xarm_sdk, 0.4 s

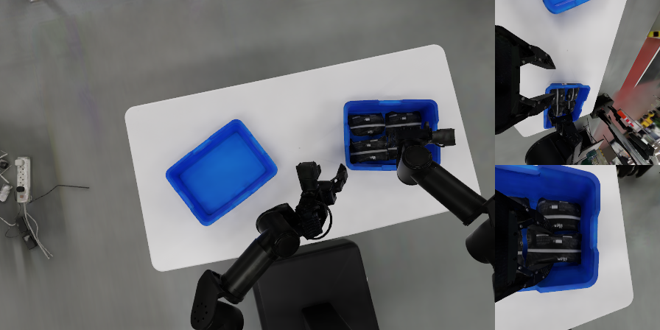R 495 -348 23, -8 -27 -96, -98 18 4, 73. L 472 -56 167, 48 -51 -71, -17 -85 50, 65. Camera 459 209 1233, 7 -1 -100, -21 -98 0
right.set_servo_cartesian([495.4, -348.3, 23.5, 177.9, -16.0, -99.9])
right.set_gripper_position(596)
left.set_servo_cartesian([472.3, -55.6, 166.9, 144.9, -29.6, 8.1])
left.set_gripper_position(534)

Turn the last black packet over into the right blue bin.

right.set_servo_cartesian([497.7, -344.2, 50.6, 177.9, -16.0, -99.8])
right.set_gripper_position(698)
left.set_servo_cartesian([473.0, -65.6, 160.4, 144.8, -29.6, 8.1])
left.set_gripper_position(521)
